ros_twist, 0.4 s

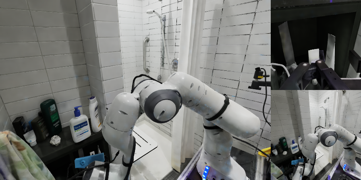R 536 342 5, 82 -54 -20, -55 -84 1, 50. Camera -84 602 639, 67 -66 -34, -71 -70 -4

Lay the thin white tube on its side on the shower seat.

twist: {linear: {x: 0.074, y: -0.055, z: -0.013}, angular: {x: 0.01, y: 0.01, z: -0.02}}
gripper: {position: 0.050}
